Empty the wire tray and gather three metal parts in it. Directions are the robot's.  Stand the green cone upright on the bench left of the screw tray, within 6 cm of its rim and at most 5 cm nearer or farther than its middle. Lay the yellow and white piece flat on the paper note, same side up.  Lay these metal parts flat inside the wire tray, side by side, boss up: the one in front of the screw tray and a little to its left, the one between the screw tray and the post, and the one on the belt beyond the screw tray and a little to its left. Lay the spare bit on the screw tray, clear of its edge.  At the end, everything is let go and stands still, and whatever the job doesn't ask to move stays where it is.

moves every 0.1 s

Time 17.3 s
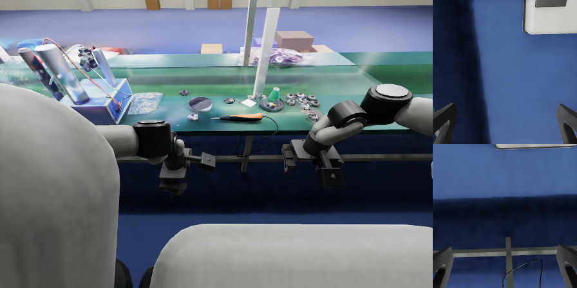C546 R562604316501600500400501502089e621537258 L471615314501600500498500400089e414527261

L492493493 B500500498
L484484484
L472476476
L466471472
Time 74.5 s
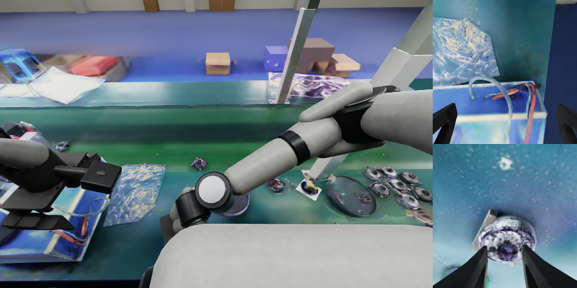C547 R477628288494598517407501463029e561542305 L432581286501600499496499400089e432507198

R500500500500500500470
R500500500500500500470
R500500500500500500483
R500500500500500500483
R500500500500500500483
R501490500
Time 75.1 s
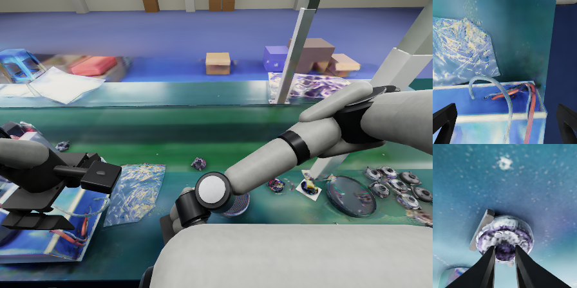C547 R477627288494598517407500462017e561542305 L432581286501600499496499400089e432507198

R502481500
R514472500500502500490
R525469503501504499490
R538471505500506498490
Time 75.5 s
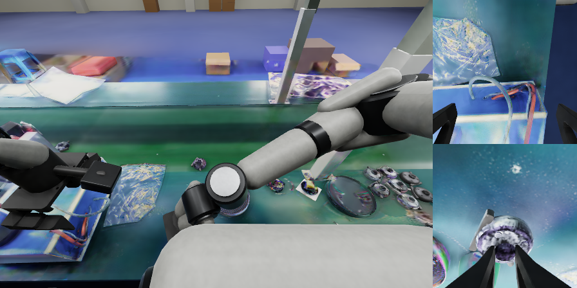C547 R483618286493599516407499464017e568536303 L432581286501600499496499400089e432507198

R542471507501508499490
R544472507501508499490
R544472505501508499490
R542474505500508499490
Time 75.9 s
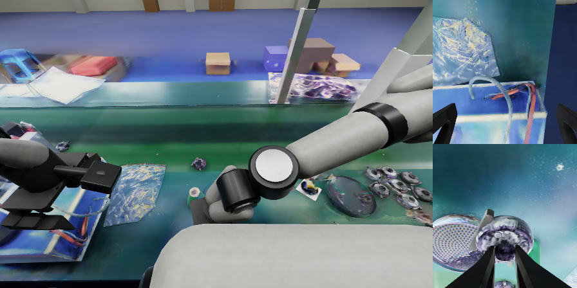C547 R499607287496599517403500475017e584524295 L432581286501600499496499400089e432507198

R539474503500507500490e536459461
R523484503500504500490e519471474
R509492502
R501498497
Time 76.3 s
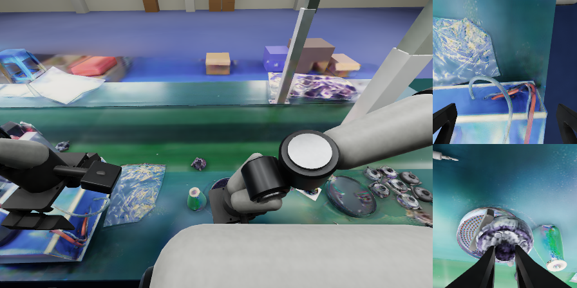C547 R507602289497598518402501480017e592515286 L432581286501600499496499400089e432507198

R500499498
R500499498
R500499498
R500499498
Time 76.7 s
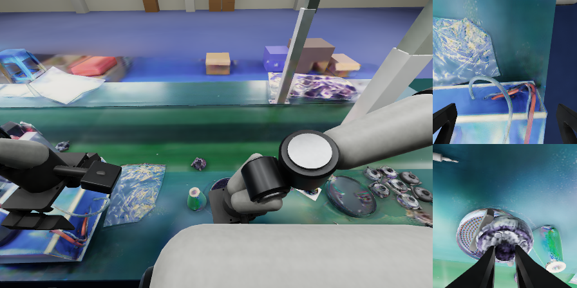C547 R507602289497598518402501479017e592515286 L432581286501600499496499400089e432507198

hold
hold
hold
hold
R504502506501501500490e502498497
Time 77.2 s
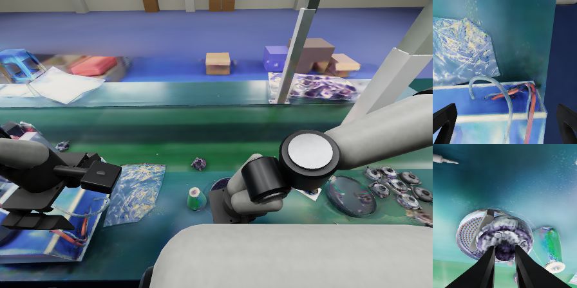C547 R507602288497598517402500479017e593515285 L432581286501600499496499400089e432507198

R516510522502504500490e508495490
R536519543503508499490e516492480
R561525563504513498490e522489470
R584525567504516498490e525486461
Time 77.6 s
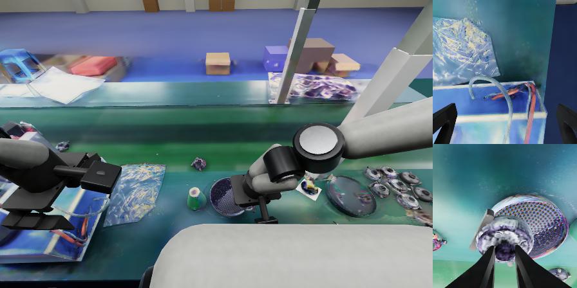C547 R523610304498598518401500490017e598512277 L432581286501600499496499400089e432507198

R606523559503518498490e525486454
R621517544502519498490e522487450
R627511525501520498490e518488448
R621505506500519499490e514491450
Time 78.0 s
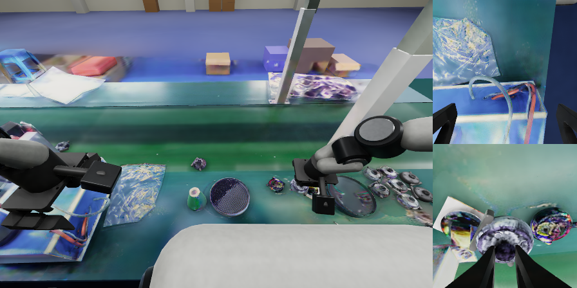C547 R570617316504598518401501515017e606507258 L432581286501600499496499400089e432507198

R605500492499517500490e509494456
R581498485499514501490e505496465
R549497489500509500490e502498479
R521498496500503500490e501499491
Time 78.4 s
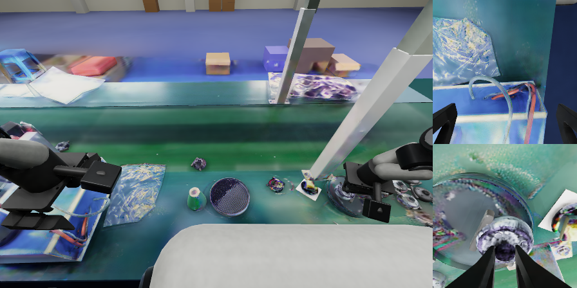C547 R597617311505599515405500532017e608506246 L432581286501600499496499400089e432507198

R504498501
R502500502
R502499503
R502499503
R503499503
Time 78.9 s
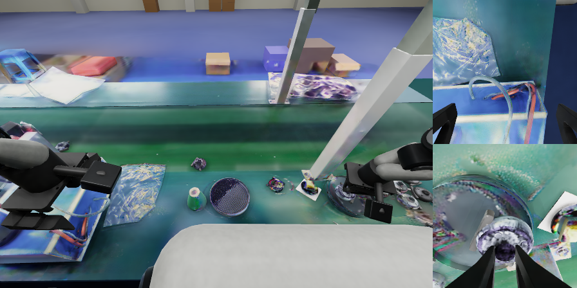C547 R597617311505599515405500532017e608506245 L432581286501600499496499400089e432507198

R502499503
R501499502
hold
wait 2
R501502501
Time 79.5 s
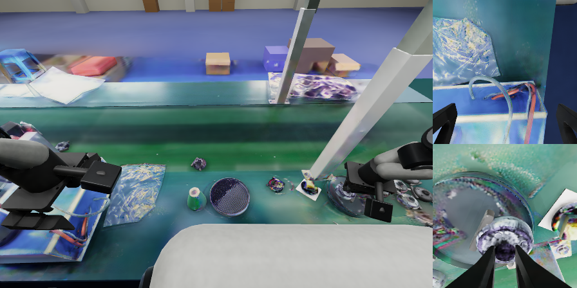C547 R598617311505599516405500532017e608506245 L432581286501600499496499400089e432507198

R502503502
R501504504501499499490
R499504504
R499505504500498500490
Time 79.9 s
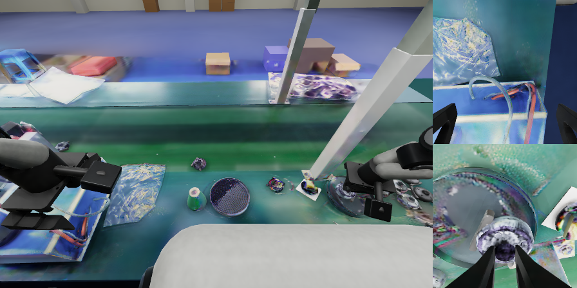C547 R599617312506599516405501531017e608506246 L432581286501600499496499400089e432507198

R500505505
R500504504
R498504503500498501490
R499505502
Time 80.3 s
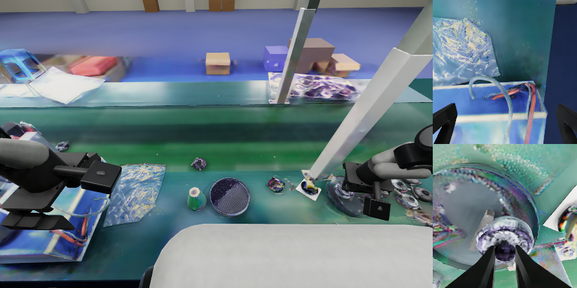C547 R599619313505599516404500529017e608507249 L432581286501600499496499400089e432507198

R499505502
R498505502501499500490
R499506503
R499506502500498500490
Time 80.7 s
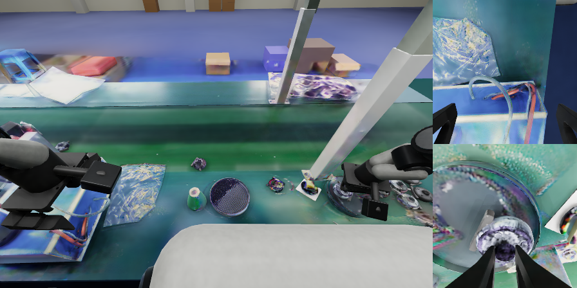C547 R599620314505598517404500528017e609508250 L432581286501600499496499400089e432507198

R499506500
R498505500
R497505500
R497506501
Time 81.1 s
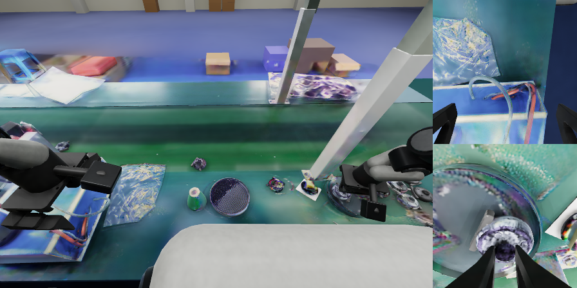C547 R599622314505599516404501526017e609508252 L432581286501600499496499400089e432507198

R498506501
R498505501
R498503500
R499502500
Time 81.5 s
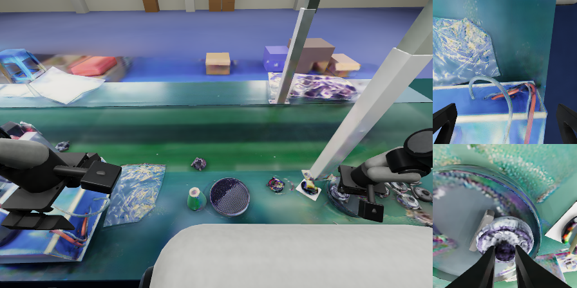C547 R599624314505599516404501526017e609509253 L432581286501600499496499400089e432507198

R499502501
hold
hold
hold
hold
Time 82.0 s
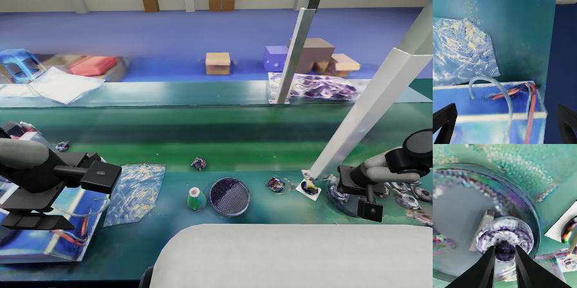C547 R598624314505599516404500526017e609509253 L432581286501600499496499400089e432507198

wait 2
R500500500500500500514
R500500500500500500514
R500500500500500500513
hold
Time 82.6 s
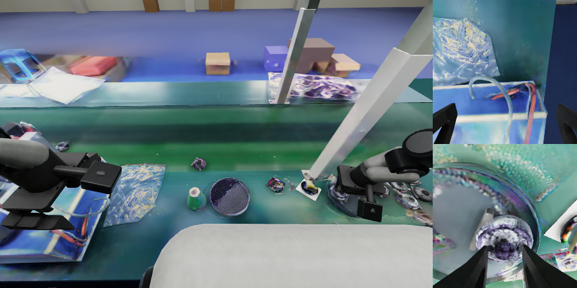C547 R598624314505599516404500526030e609509253 L432581286501600499496499400089e432507198

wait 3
R497490500
R493480499
R483471498500498500500
R476466498
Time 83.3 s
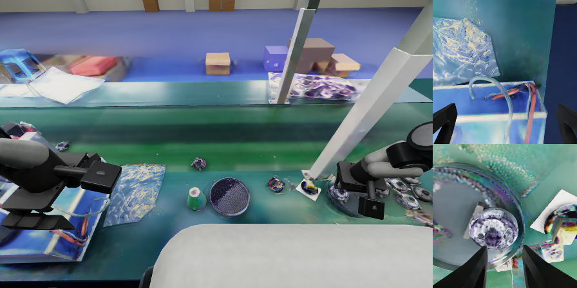C547 R594617314504599516403500525030e608507250 L432581286501600499496499400089e432507198

R483478499
R495491500
R502498499
R502499498
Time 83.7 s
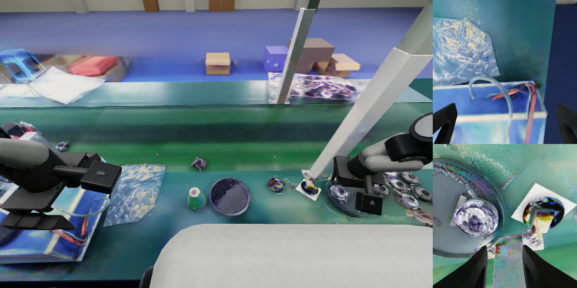C547 R590613315504598518403499524030e608505247 L432581286501600499496499400089e432507198

R502499497
R502499497
R501500498
hold
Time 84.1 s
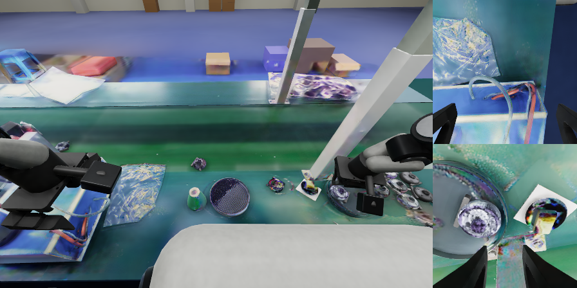C547 R591613314504598517403500524030e608505248 L432581286501600499496499400089e432507198

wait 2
R489502505500498499500e499501508
R461507517500495499500e497505527
R425511528502491499500e493512550
R397516522501489501500e489519561
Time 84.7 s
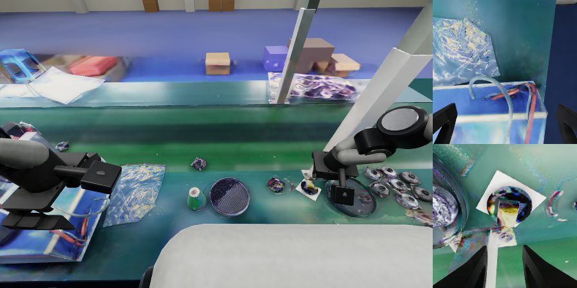C547 R574615322506598519402503519030e606507258 L432581286501600499496499400089e432507198

R400516507498491503500e487523556
R430511499498495503500e490519538
R468506497499498502500e495509517
R492502499
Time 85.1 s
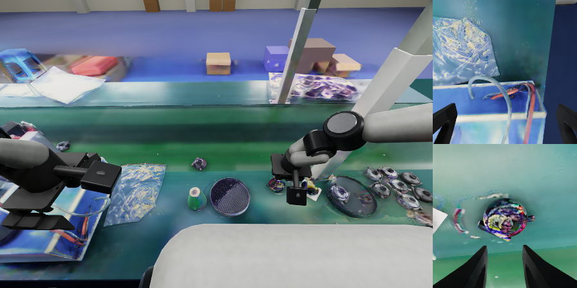C547 R550618323502598517401500511030e603513271 L432581286501600499496499400089e432507198

R498500502
R499500503
R499500503
R500500503
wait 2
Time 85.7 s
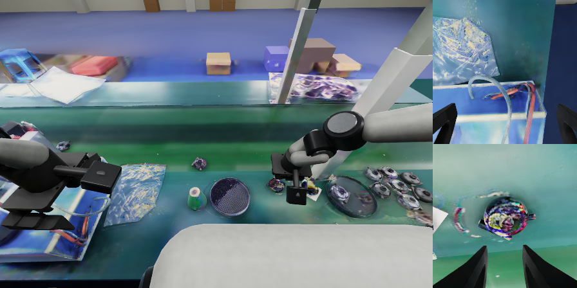C547 R551618323502598518401500512030e603513271 L432581286501600499496499400089e432507198

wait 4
R499504500
R498507500
R498509499
R499508500
